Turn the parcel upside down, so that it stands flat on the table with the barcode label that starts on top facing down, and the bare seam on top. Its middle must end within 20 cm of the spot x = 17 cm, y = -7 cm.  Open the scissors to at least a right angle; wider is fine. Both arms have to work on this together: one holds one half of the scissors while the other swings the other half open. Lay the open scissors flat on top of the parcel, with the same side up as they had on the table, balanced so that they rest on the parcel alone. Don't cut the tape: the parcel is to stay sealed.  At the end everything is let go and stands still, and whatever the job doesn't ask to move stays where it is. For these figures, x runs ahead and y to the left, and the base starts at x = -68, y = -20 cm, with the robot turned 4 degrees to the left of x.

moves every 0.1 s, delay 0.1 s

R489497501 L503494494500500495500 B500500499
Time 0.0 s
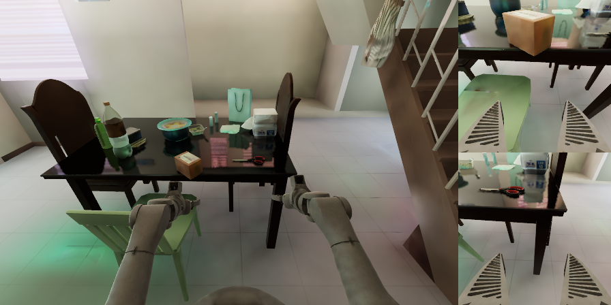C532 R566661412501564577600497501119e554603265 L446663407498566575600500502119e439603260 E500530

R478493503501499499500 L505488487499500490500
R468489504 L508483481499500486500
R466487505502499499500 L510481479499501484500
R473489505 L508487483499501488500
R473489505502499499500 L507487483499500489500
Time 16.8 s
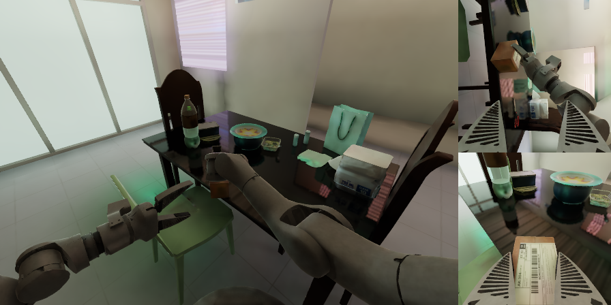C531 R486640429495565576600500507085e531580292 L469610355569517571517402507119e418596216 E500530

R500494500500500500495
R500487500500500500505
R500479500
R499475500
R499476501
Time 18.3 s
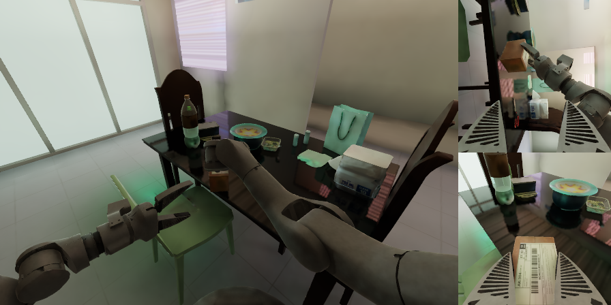C531 R486629428495565576600500507085e532579294 L469610355569517571517402507119e418596217 E500530

hold
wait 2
R506501498500500505500 L505502506
R512501496500501511500 L510503511
R520505492499502515500 L515505518500501500500e493500515
R523508489499501518500 L517506521e491500519
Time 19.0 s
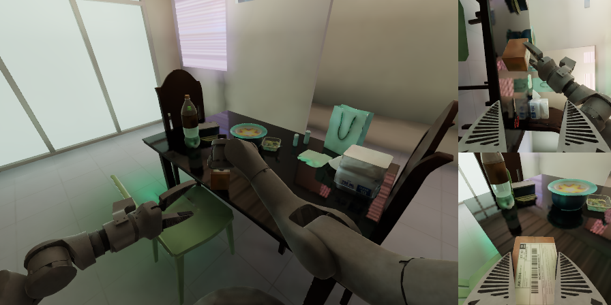C531 R488627429489563576599510506085e536583292 L472611358569517570517402507119e418597219 E500530

R525509488499501519500 L516507523500501500500
R527510488499502519500 L517506523
R525510488499502519500 L517505524501501499500
R524508489499501519500 L518505524e502504524
R524507489499501519500 L519505524e501503524
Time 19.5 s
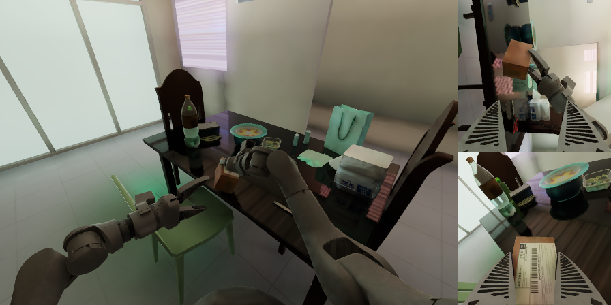C531 R500628425470557576590544503085e547594284 L482615368571517568517402507119e418598229 E500530

R525507489500502519500 L517506524500500500500
R524507489500502520500 L517505524500501499500
R524508489499502520500 L518505525
R524507489499502520500 L519505525
R523507489499501520500 L519504524501501499500
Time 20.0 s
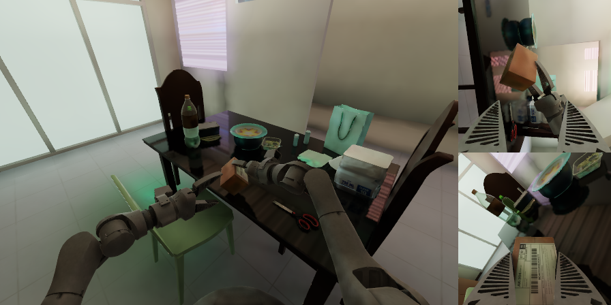C531 R512629422454544577569572500084e556600276 L491619379572516567516402507119e419600241 E500530

R524508489499501519500 L519504524
R524508489499501519500 L519504524
R522508488499501520500 L520504524500501499500
R522508488499501520500 L520504524
R522508488499501520500 L519504525500501499500
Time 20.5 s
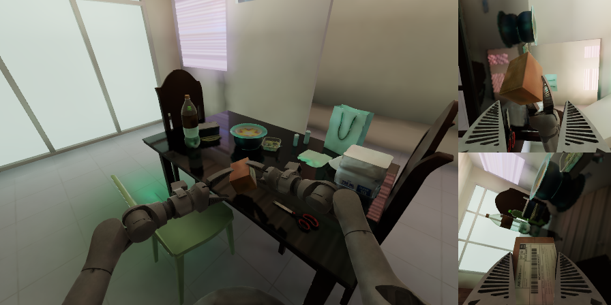C531 R525629419443526578539592498084e562602273 L501622389574515565515401506119e423601253 E500530

R523507488499501520500 L520504524
R523507489499501520500 L519504525501501499500
R523506489499501520500 L520504524
R522504490499501519500 L520504525
R521501492499501518505 L522503524500501499500
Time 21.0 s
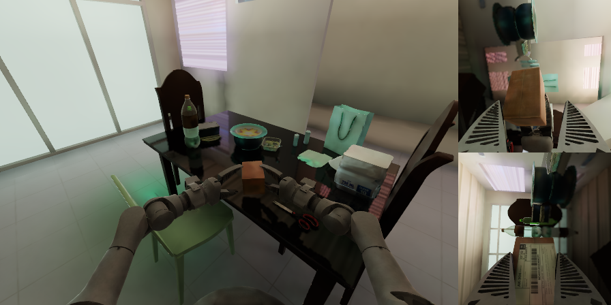C531 R536632414440507579505600496084e568602274 L511626400575514564514401505119e427599266 E500530

R513500495500501511500 L514500516
R508499497500500507500 L512499514
R505497498500500506500 L514502514
R505498498500500505500 L515501513
R504497498501500504500 L511500512
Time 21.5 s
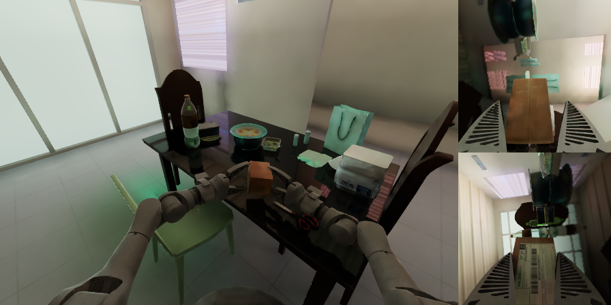C531 R542632413440498580489599494084e572600277 L519628408576514563514401505119e431596276 E500530

R502498498 L507499507
R499499499 L506499506
R498499499 L507500506
R498499498 L507500506
R498499498 L505500505
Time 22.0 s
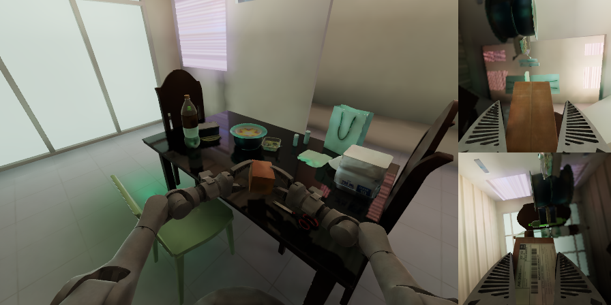C531 R544632413441496581486599495084e572600277 L522628411576514563513401505119e433594280 E500530

L505500504
L505500504
L505500504
L504500504
L503500503500500500495
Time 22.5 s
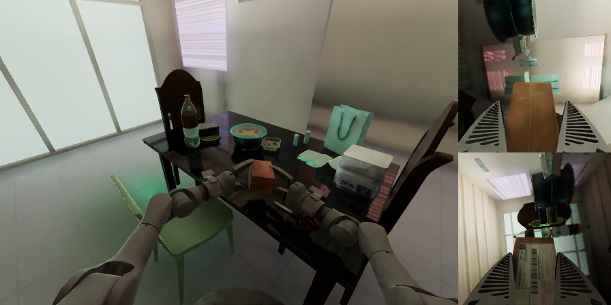C531 R543631412441496580486599495084e572600277 L524628413576514563513401505119e434594282 E500530

L502500502500500500495
L501500501500500500489
L501500500500500500489
L501500500500500500489
L501500500500500500489
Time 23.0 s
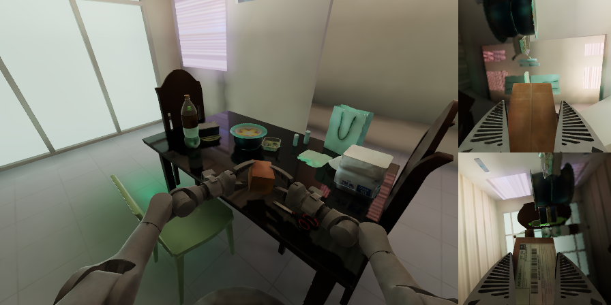C531 R543631412441496580486599495083e572600277 L524628413576514563513401505102e434593283 E500530

L500500500500500500489
L500499500500500500489
L501499500500500500489
L501499500500500500495
L500499500500500500495
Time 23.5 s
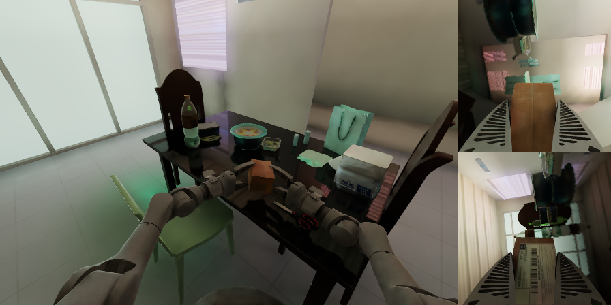C531 R543631412441495580486599495083e572600277 L524629413576514564514401505091e434593283 E500530

L500499500500500500495
L501499500500500500505
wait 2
R500501500499500500537
R500501500499500500537
R501500500500500500523
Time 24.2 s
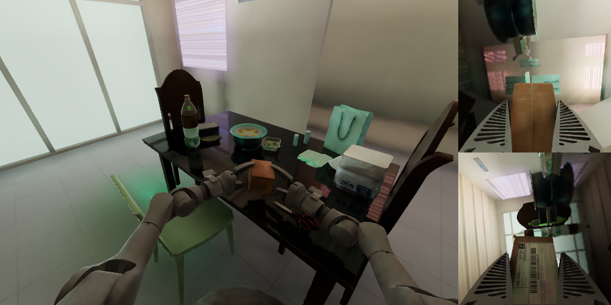C531 R543631412440496580486599495106e572600277 L525629413576514564514401506091e434593283 E500530

hold
hold
hold
hold
R509500489
R517501476
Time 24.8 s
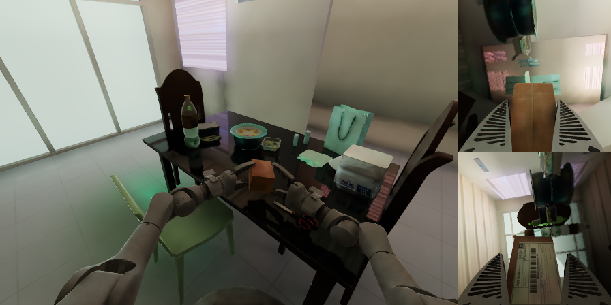C531 R543631412440496580486599495119e573600276 L525628413576514564514401506091e434593283 E500530

R522503469501499498495 L500500501503502503500
R522504468501497495495 L500500502505504507500
R518502478501498495492 L497501503504503506500
R515500484502495491489 L498499504505505509500
R514498485504492487489 L500502503508508514500
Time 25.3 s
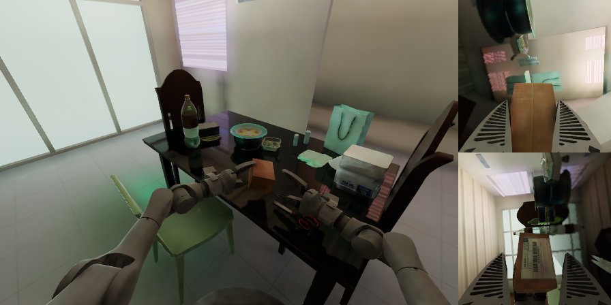C531 R553631400438498578493600497108e579602269 L525628414578516561521402500091e433590286 E500530

R515497488504492486489 L498499506510509516500
R513495493504493487489 L496498507510509515500
R508496496503495491489e521493498 L496498508510509515500
R505496498502497495489e516495497 L496498508510508516500
R506497499502499497489 L496497508510508516500
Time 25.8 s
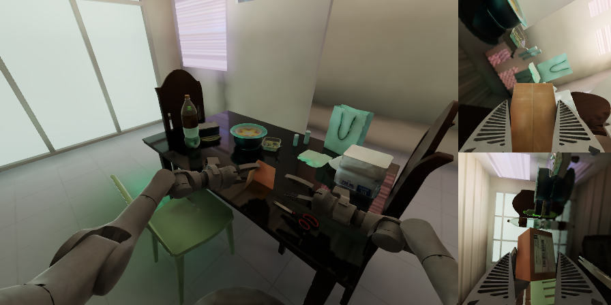C531 R558631396430506571511599503084e590599268 L526630415581529551544412480091e429581295 E500530

R504499499501499497489 L498496507510509516500
R503500499501499497489 L497496508510509515500
R502501498501499497489 L496497509510509515500
R501500498501499498489 L496497509510508516500
R501500498501499498489 L496496510511508516500
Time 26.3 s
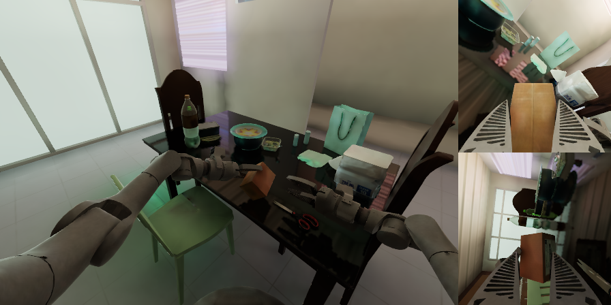C531 R560630395429508570516599505060e593598268 L527630416579544544561432459091e429570304 E500530

R502501498501499498489 L497496508511509515500
R502500498501498497489 L497495509511509515500
R502500499500498497489e509496498 L496494511511508515500
R502499500501499498492 L497493510511508515500
R505499501501500497493 L498493510511509515500
